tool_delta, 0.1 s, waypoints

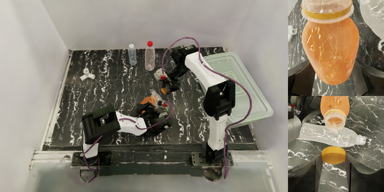R 95 779 488, -62 72 -32, -48 -3 88, 39. L -23 875 435, -15 28 95, 70 71 -10, 56. Camera 944, -2 86 50, 100 2 0

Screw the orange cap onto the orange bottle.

R517501511501509501461 L500499500500500501460
